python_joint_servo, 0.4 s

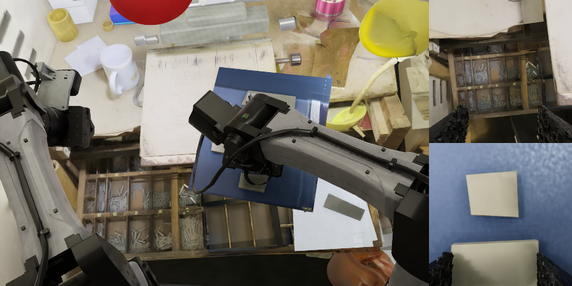R joints 54 100 84 -64 22 63, 262 21 134, 40 -10 -91, -20 -98 2, 60. L joints 34 73 79 -71 16 30, 258 352 232, 48 -1 -88, 0 -100 1, 50. Camera -111 24 816, 51 11 -86, 7 -99 -8
right.servo_j([0.939, 1.747, 1.465, -1.111, 0.392, 1.093])
right.gripper.move(0.060)
left.servo_j([0.600, 1.278, 1.373, -1.234, 0.287, 0.528])
left.gripper.move(0.050)

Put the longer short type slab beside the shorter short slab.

right.servo_j([0.936, 1.756, 1.476, -1.114, 0.389, 1.090])
right.gripper.move(0.019)
